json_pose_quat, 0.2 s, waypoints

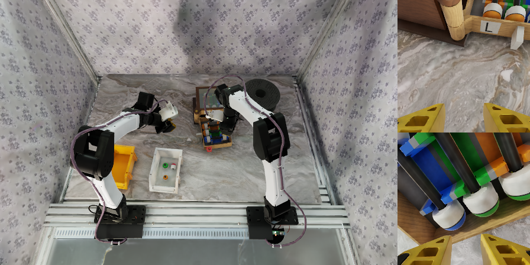R 366 -146 71, -8 -5 -100, 93 -37 -6, 23. L 392 116 93, 31 -60 -73, -92 -39 -7, 30. Camera -138 -15 952, 49 1 -87, 1 -100 0
{"right": {"position": [0.366, -0.146, 0.071], "rotation": [0.003, -0.828, -0.559, 0.046], "gripper": 0.023}, "left": {"position": [0.392, 0.116, 0.093], "rotation": [0.173, 0.768, -0.526, 0.320], "gripper": 0.030}}

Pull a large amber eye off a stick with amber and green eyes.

{"right": {"position": [0.376, -0.116, 0.072], "rotation": [0.005, -0.754, -0.657, 0.019]}, "left": {"position": [0.394, 0.116, 0.094], "rotation": [0.172, 0.768, -0.526, 0.322]}}
